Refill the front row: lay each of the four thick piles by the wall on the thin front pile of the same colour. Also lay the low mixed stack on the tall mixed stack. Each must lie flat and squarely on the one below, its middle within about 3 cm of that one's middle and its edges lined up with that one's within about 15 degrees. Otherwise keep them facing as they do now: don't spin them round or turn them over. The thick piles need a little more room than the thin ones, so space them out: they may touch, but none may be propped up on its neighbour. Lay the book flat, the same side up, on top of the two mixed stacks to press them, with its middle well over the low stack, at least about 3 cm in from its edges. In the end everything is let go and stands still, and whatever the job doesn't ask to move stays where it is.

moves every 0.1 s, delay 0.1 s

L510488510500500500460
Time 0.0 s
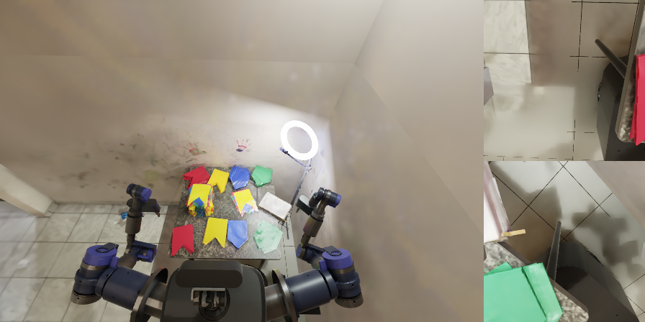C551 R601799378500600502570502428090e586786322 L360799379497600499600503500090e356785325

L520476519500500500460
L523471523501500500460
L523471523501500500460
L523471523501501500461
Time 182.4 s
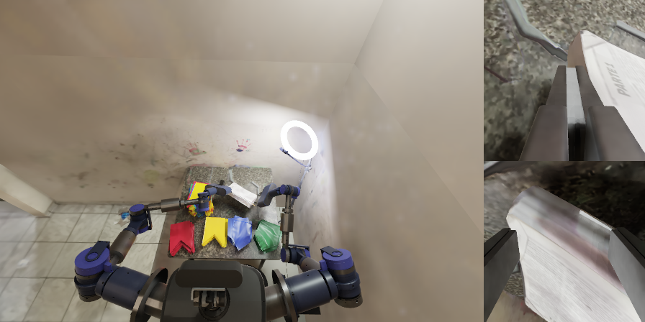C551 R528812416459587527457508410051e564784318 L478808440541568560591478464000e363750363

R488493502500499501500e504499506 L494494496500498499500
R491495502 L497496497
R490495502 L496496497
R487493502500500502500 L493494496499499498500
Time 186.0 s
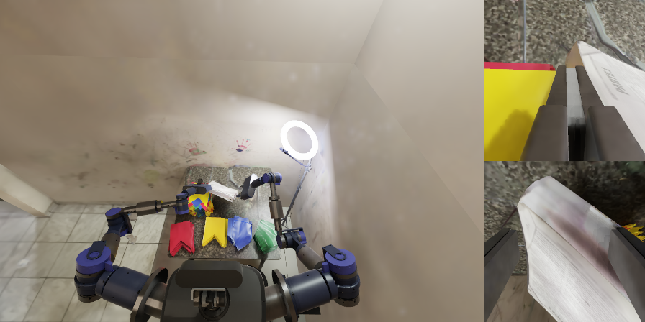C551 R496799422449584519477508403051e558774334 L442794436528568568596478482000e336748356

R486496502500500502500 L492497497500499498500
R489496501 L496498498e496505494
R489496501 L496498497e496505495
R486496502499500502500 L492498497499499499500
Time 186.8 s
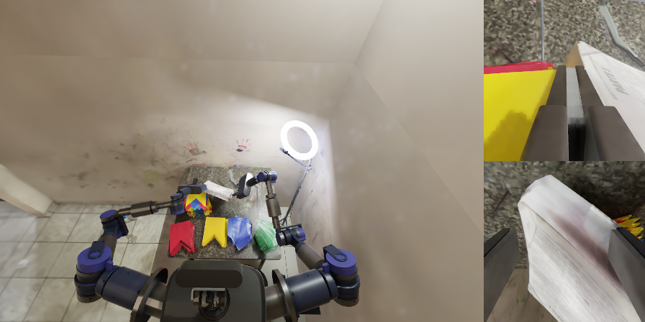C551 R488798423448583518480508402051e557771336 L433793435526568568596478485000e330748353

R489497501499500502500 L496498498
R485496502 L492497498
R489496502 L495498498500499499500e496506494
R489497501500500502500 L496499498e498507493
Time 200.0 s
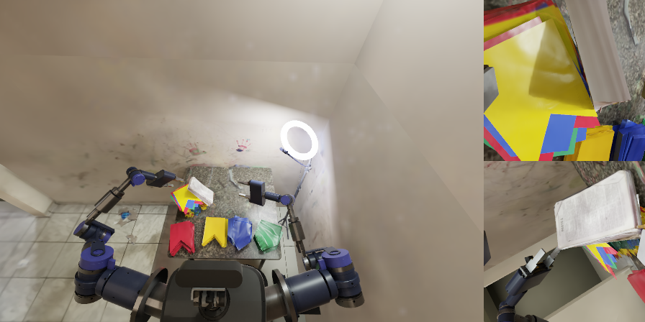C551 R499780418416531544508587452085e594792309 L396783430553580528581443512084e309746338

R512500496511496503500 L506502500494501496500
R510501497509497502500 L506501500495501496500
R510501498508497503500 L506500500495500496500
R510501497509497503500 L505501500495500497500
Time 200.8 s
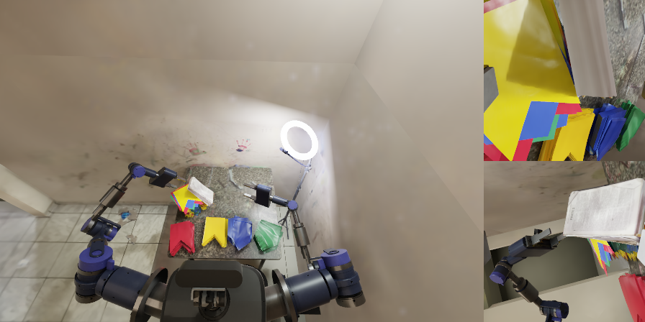C551 R507780416410515542505597477085e598793302 L400784429561578516576437519084e314747343

R507500499505498502500 L503500500497500498500
R505500498504498501500 L503501500497500498500
R505500499505499501500 L503501500498501498500
R504500499504499501500 L503500500498501498500
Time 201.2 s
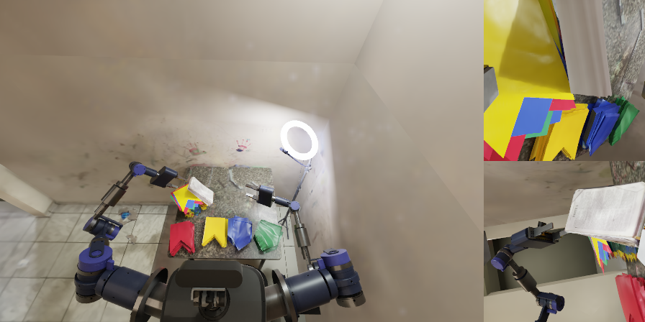C551 R510780416409510540504599486085e598794301 L402784429563577513574436521084e315747344

R503500499502499501500
R503500499503499501500 L502500500499500499500
R503500499503499501500 L502501500
R503500499502499500500 L502501499498500499500
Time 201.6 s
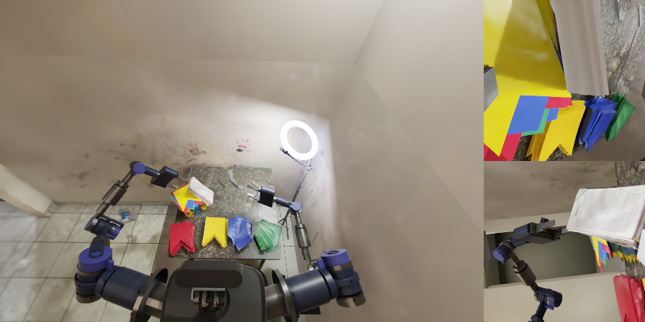C551 R511780415408507539503599490085e598794301 L402785429564576511573435522084e317747345

R503500499502499500500
R503500499503499501500 L501500500499500499500
R502500499 L501500500
R502500500502499500500 L501500500499500499500
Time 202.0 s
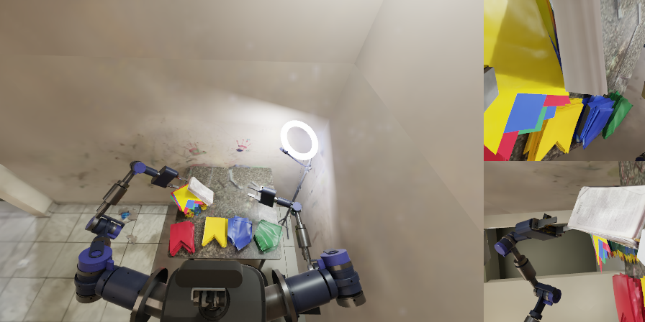C551 R512780415408505538503600494085e598794300 L403785429565575509572435524084e317748345

R502500500 L501500500
R502500499502500501500 L502501500499501499500
R502500499 L502500500498501499500
R502500500501499501500 L502500500
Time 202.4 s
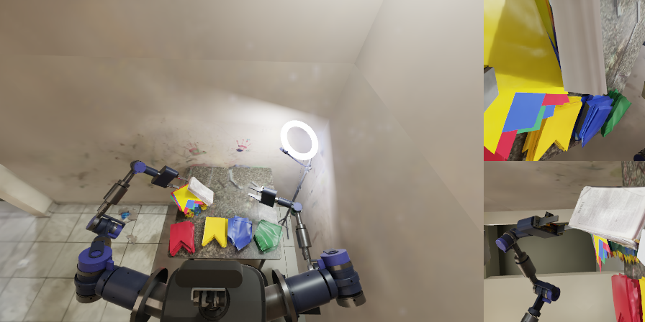C551 R514780415407503538502600497085e598794300 L404785429566574507571434524084e318748346

R502500500502499501500 L501500500499500499500
R502500499502499500500 L501500500
R502500499502499500500 L502501500498500499500
R502500500502499500500
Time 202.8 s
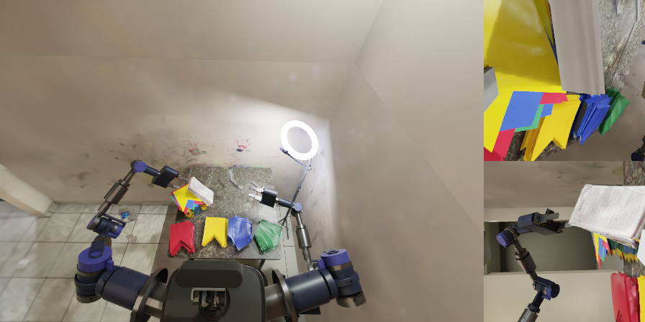C551 R514781414407502536501600499085e598794300 L404785429567574506571434526084e319748346

hold
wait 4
L501501500
L502501501
L502501501499500500500
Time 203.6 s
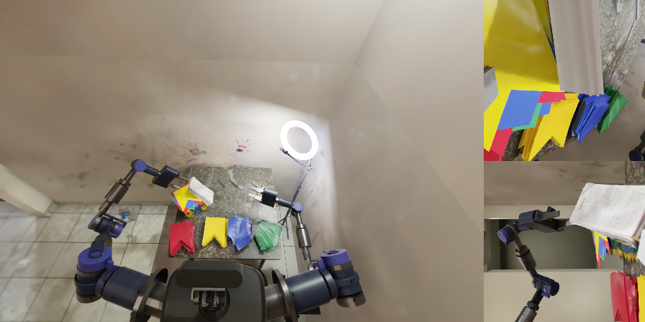C551 R514781414406501535501600500085e598794301 L405785429567574505570434526084e319748347

L502501500
L502501500
L502502500499499500500
L502502500
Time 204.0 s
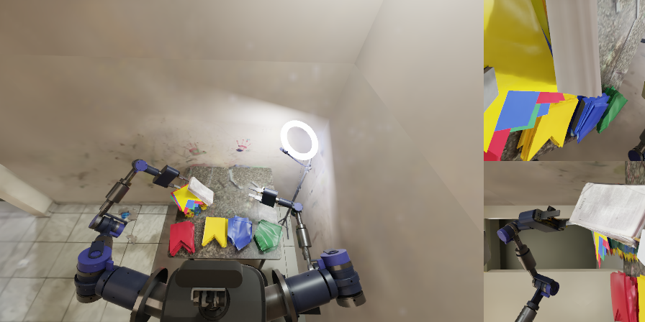C551 R514781414406501535501600500085e598794301 L405786429568574505570434527084e320748347

L502502501
L502501501499500501500
L502501500
L502502500
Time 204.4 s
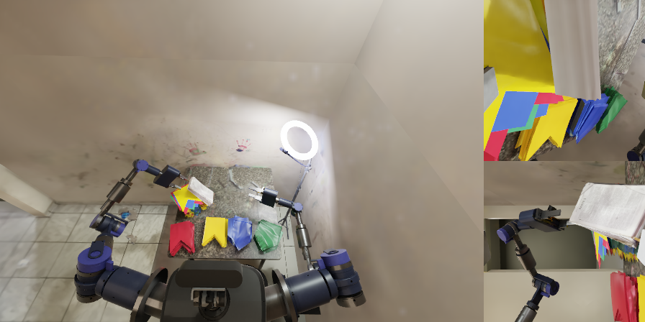C551 R514781414406501535501600500085e598794301 L406786429567574504570435527084e321748348

L502502501
L502502501
L501502500499500500500
L501501500
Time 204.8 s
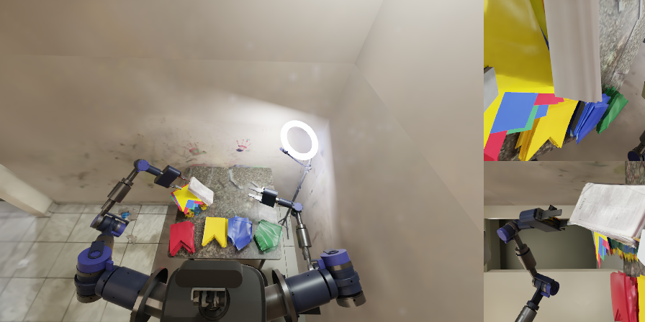C551 R514781414406501535501600500085e598794301 L407787430567574504571435528084e322748348

L502501501499499501500
L502502501
L502502500
L502501500
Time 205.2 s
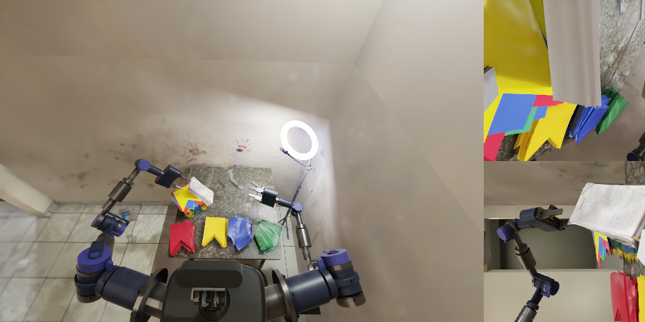C551 R514781414406501535501600500085e598794301 L408787430566575504571436529084e322748349

L502502500
L502502500
L502502500499500500500
L502502500
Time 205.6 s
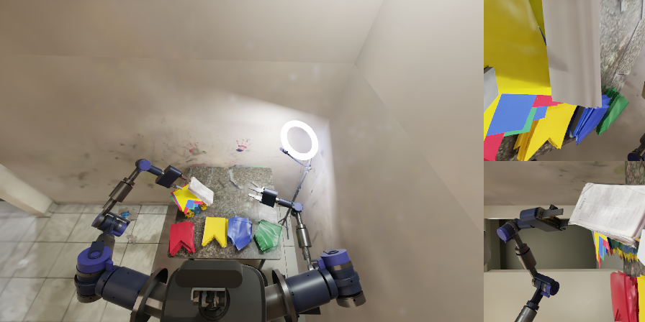C551 R514781414406501535501600500085e598794301 L408788429566575503571436529084e323748349

L502501501
L502501501499500501500
L502502500
L502501500
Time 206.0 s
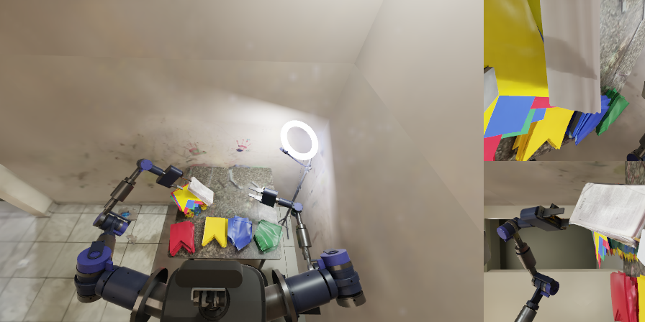C551 R514781414406501535501600500085e598794301 L409788430566575502571437530084e324748350

L502502500
L502502501
L502502500499499500500
L501502500
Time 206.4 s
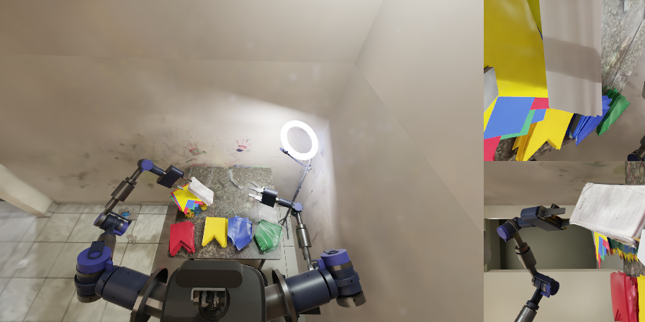C551 R514781414406501535501600500085e598794301 L410789430566575502572437530084e325748350

L501502500
L502502500
L502502500
L502502500499500501500
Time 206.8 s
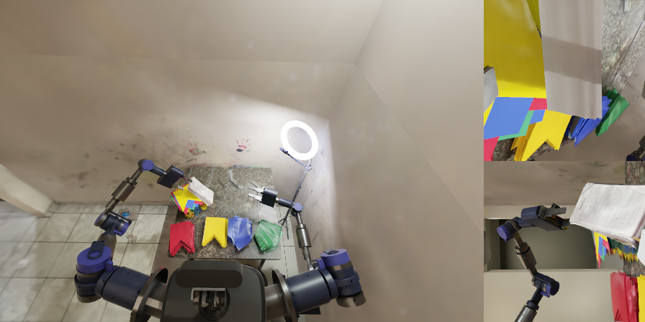C551 R514781414406501535501600500085e598794301 L411790430566576502571437531084e325748351

L502502501
L502501501
L501502500
L502502500
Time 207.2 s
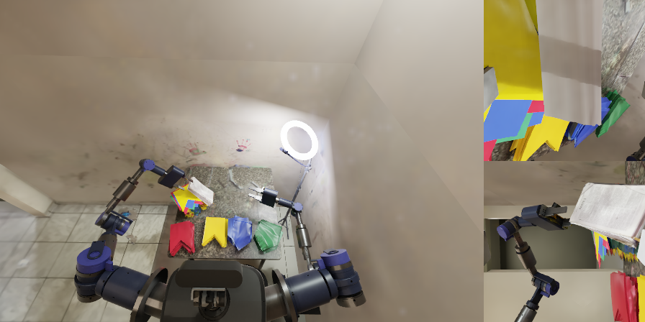C551 R514781414406501535501600500085e598794301 L411790430565576502572438531084e326748351

L502502500
L502502500
L502502500
L501502500499500500500
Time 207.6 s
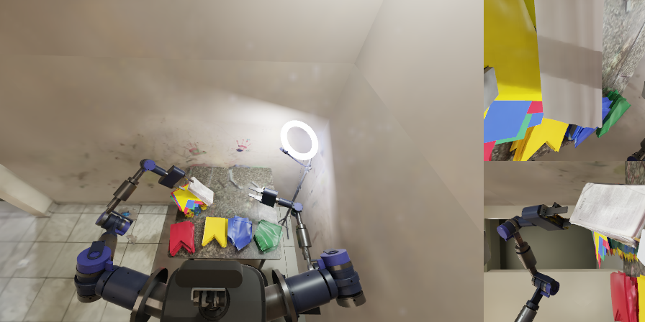C551 R514781414406501535501600500085e598794301 L412791430565576501572438531084e327748351

L501502500
L502502500
L502502501
L502502500
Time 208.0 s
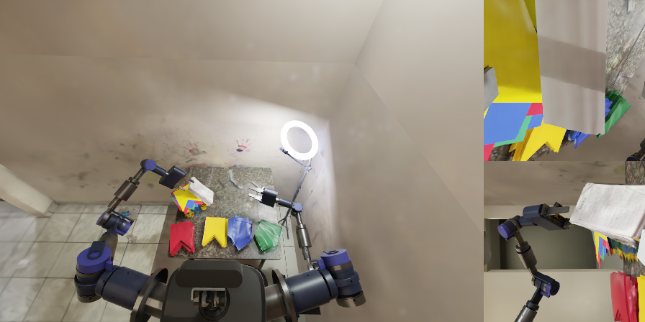C551 R514781414406501535501600500085e598794301 L413792430565576501572438532084e327749352

L502501500499499501500
L502502500
L502502500
L501502500
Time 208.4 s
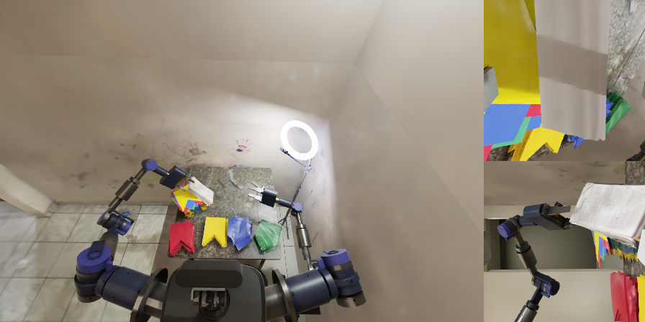C551 R514781414406501535501600500085e598794301 L413793430564577500572439533084e328749352

L502502500
L502502500
L501501500
L502501500
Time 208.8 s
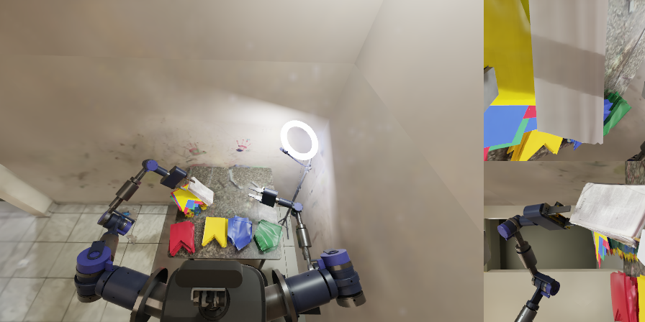C551 R514781414406501535501600500085e598794301 L414793430564577501572439533084e328749352

L502502500
L501502500
L501502500
L502502500
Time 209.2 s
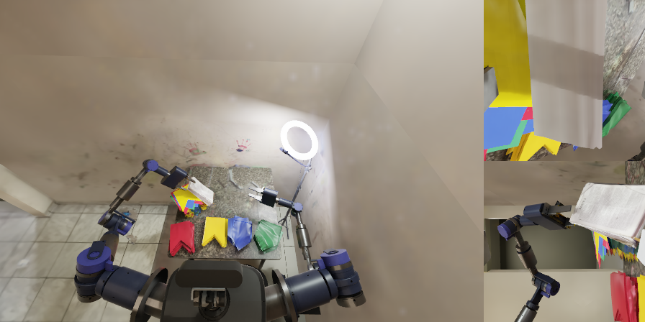C551 R514781414406501535501600500085e598794301 L415793430564577501572439533084e329749352

L502502500
L501502500
L501502500
L501502500
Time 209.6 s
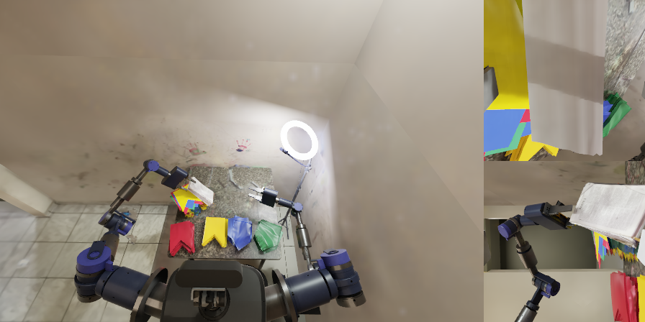C551 R514781414406501535501600500085e598794301 L415794431564577501572439533084e329749352

L502502500
L502502500
L501502500
L501502500
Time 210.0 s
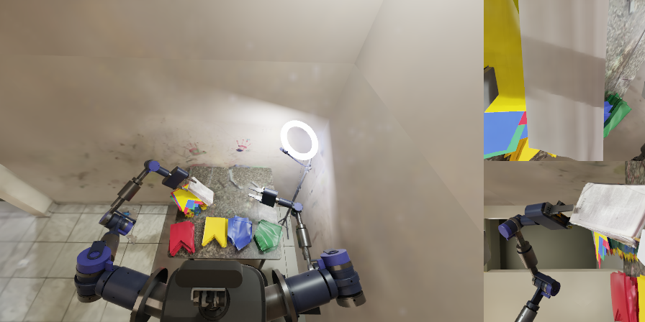C551 R514781414406501535501600500085e598794301 L416795431564577501572439533084e330750353

L501502500
L502502500
L502502500
L502502500
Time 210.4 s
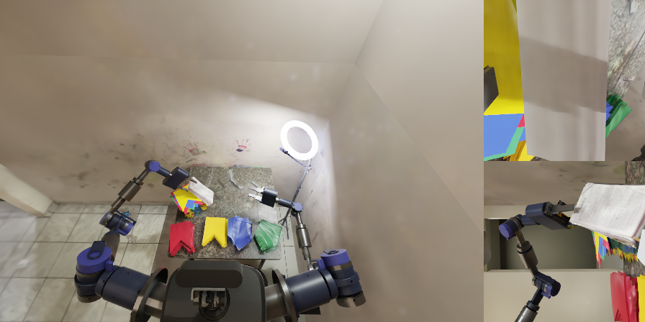C551 R514781414406501535501600500085e598794301 L417796431564577501572439533084e330750353

L501502500
hold
hold
hold
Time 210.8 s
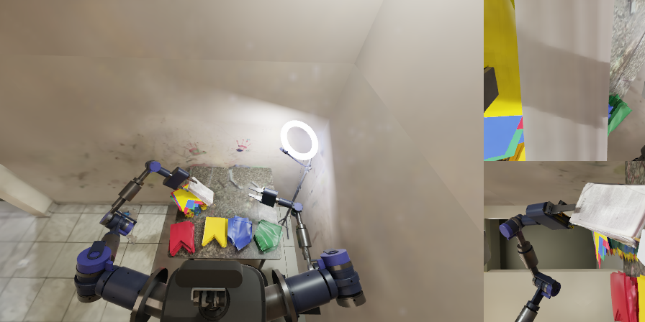C551 R514781414406501535501600500085e598794301 L417796431564577501572439533084e330750353

hold
L500500500499500501460
L500500500499500501460
L500500500500500500460
L500500500500500500460
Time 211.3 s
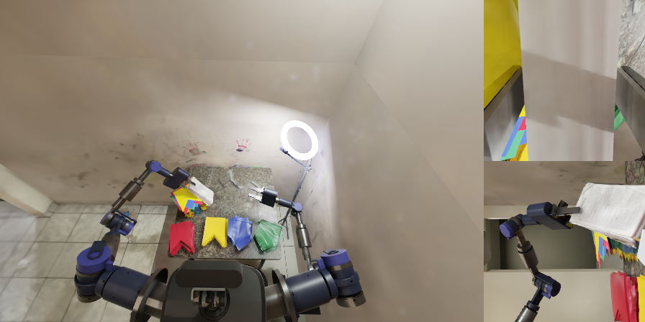C551 R514781414406501535501600500085e598794301 L417797431564577500573440533044e331750353

L500500500500500500462
L500500500500500500462
L500500500500500500462
hold
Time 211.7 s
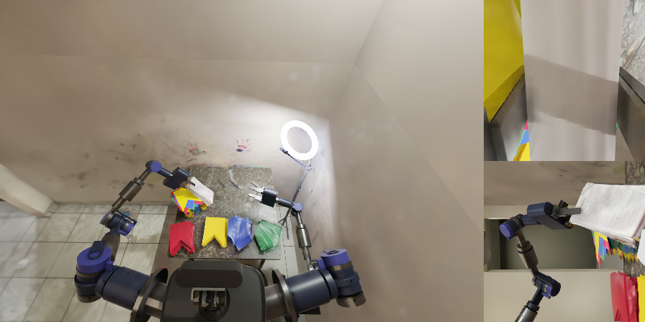C551 R514781414406501535501600500085e598794301 L417797431564577500573440533040e330751352

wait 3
L504497500501500497490
L507494501503499494490
L507493502504499494490
L507493501503500494490
L508492501503499493490
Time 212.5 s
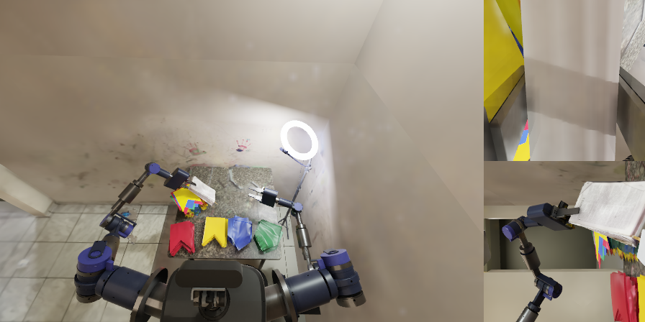C551 R514781414406501535501600500085e598794301 L420795431570572504567433532040e329753350

L509493501504499493490
L508493501504499493490
L508493501503499493490
L505496501502500496490
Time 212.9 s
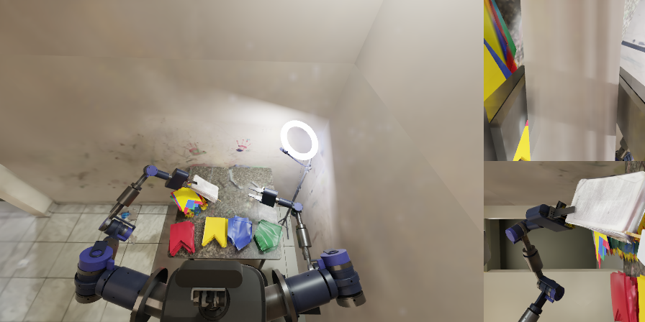C551 R514781414406501535501600500085e598794301 L423793431576565508560426529040e328756347

hold
hold
hold
L506497498502499497490
L511496497503499495490
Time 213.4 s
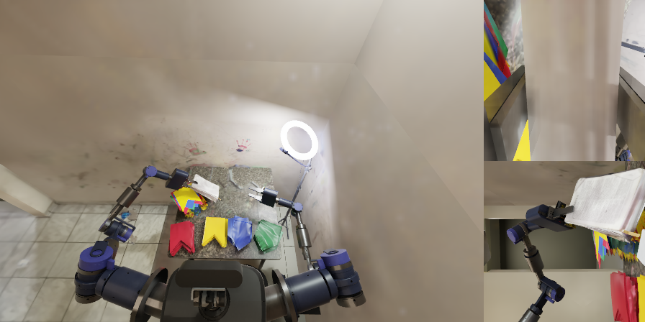C551 R514781414406501535501600500085e598794301 L424792431578562509558423528040e328757346

L511498496502500495490
L511498496503500495490
L512497496503499494490
L511497497503499495490
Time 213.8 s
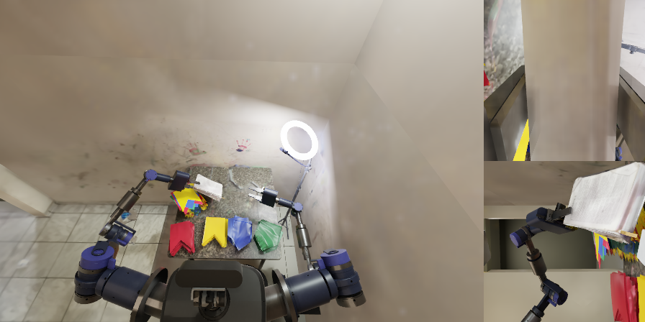C551 R514781414406501535501600500085e598794301 L429790430582555513551418525040e328761342

L511497497503499495490
L513497496503499494490
L511498496503500495490
L511497496503500495490
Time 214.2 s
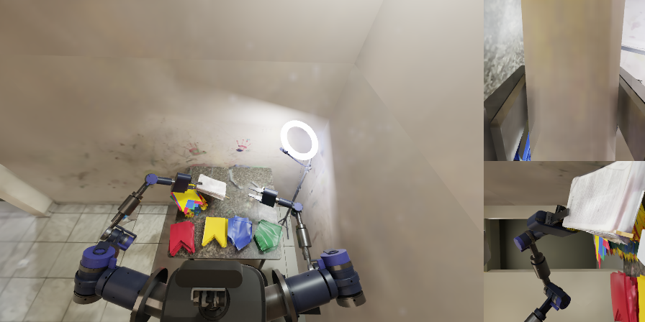C551 R514781414406501535501600500085e598794301 L434789428586548516544413522040e329765338

L513496497503499494490
L511497497502499494490
L511498496502499494490
L513497496503499494490
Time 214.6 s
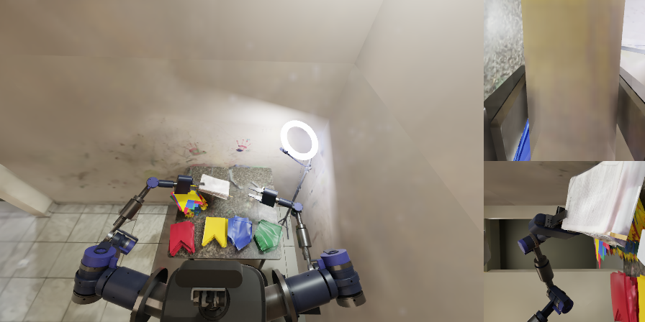C551 R514781414406501535501600500085e598794301 L438788427590539519536409519040e331769334

L511497496503500495490
L511497496503500495490
L513497496503499494490
L511497496502499495490
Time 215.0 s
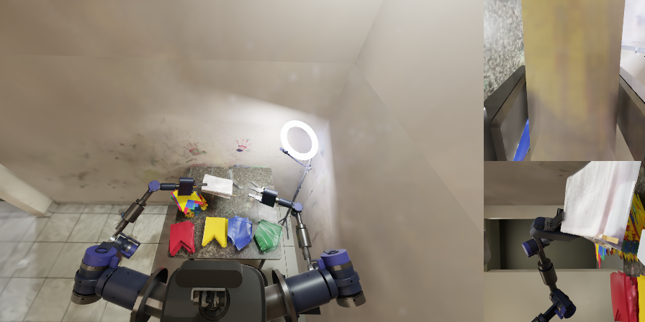C551 R514781414406501535501600500085e598794301 L444786425593531521528405514040e334774331

L511497497502499495490
L512497497503500494490
L511497496503500494490
L510497497502499495490
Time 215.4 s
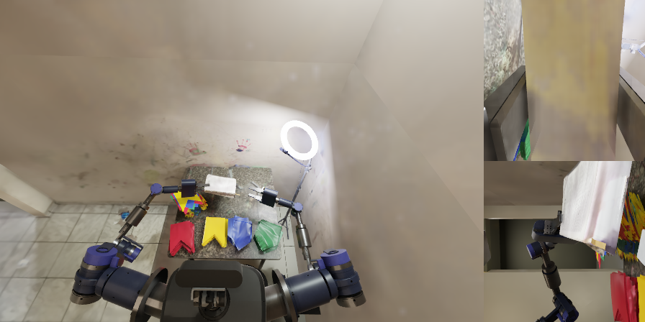C551 R514781414406501535501600500085e598794301 L448785424595522523520403510040e338778327

L510497497502499496490
L510497497502500496490
L508498497502500496490
L507498498502499496490
